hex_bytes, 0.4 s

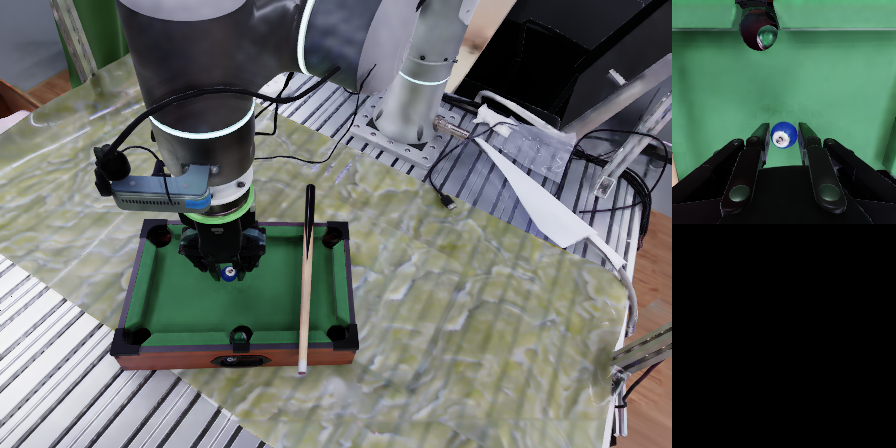R -98 603 346, 0 100 0, -100 0 -7, 24. Camera 692, 9 79 60, 99 -11 0

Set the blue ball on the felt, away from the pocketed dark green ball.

7FD8C08108007F67FDFFF
